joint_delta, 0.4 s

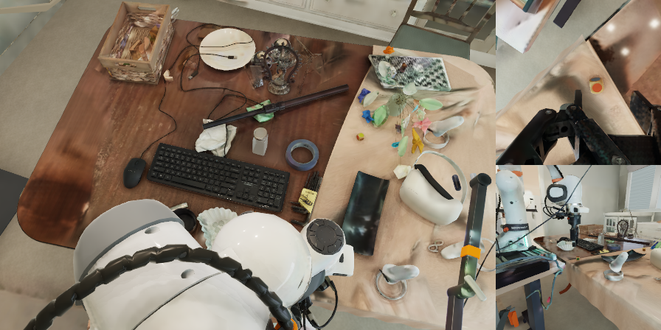R joints -28 0 -24 -168 0 168 1, 204 -268 106, 0 -1 -100, 80 60 -1, 56. Camera 34 -129 1065, 45 1 -89, 0 -100 0

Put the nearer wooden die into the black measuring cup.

R503578546533699536304499
